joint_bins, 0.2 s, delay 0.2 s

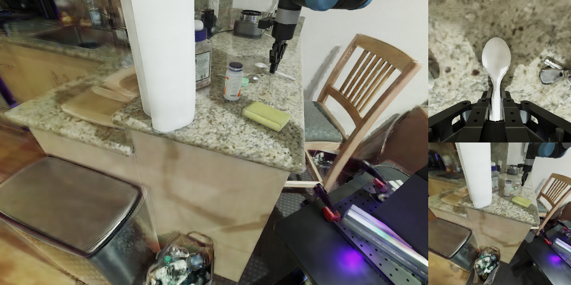R joints -190 -62 105 -133 -90 -39, 603 23 30, 0 0 -100, 48 -88 0, 10. Camera 32 621 323, 64 -40 -66, -48 -88 6

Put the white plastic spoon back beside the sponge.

144 106 143 135 128 151 0
